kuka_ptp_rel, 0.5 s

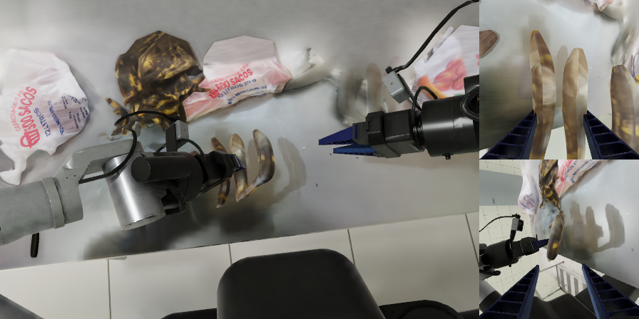R joints 101 -113 -112 -112 -160 56 -76, 332 -165 219, 19 80 -57, -8 -57 -82, 62. L joints 59 146 73 -129 102 30 -4, 330 18 104, 22 -52 -83, 23 -80 56, 58. Camera 142 23 934, 25 -3 -97, -12 -99 0

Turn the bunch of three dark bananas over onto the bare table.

R: PTP_REL {A1 -0.40, A2 0.61, A3 -0.37, A4 -0.51, A5 1.29, A6 -0.04, A7 -0.45}
R: GRIP(55.7)
L: PTP_REL {A1 -7.76, A2 8.49, A3 -5.63, A4 -3.20, A5 -15.66, A6 2.93, A7 -13.16}
L: GRIP(47.7)
